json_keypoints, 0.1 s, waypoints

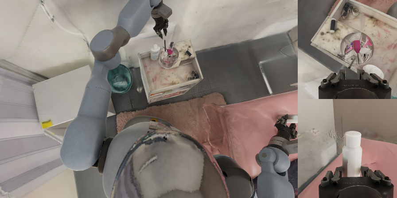R 258 -662 918, 69 -59 -42, -65 -76 0, 43. L 655 37 818, -7 -28 -96, -82 56 -10, 29. Camera 113 36 1684, 16 3 -99, 17 -98 0
{"right": {"points": [175.1, -592.0, 968.8, 278.1, -638.5, 917.7, 237.4, -686.4, 917.9]}, "left": {"points": [664.0, 70.2, 932.7, 635.5, 50.9, 815.2, 675.3, 23.4, 820.1]}}

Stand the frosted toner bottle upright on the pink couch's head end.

{"right": {"points": [174.9, -592.1, 968.9, 264.2, -654.8, 917.9, 251.3, -670.0, 917.9]}, "left": {"points": [663.8, 70.4, 932.5, 636.1, 50.6, 815.0, 674.8, 23.5, 820.0]}}
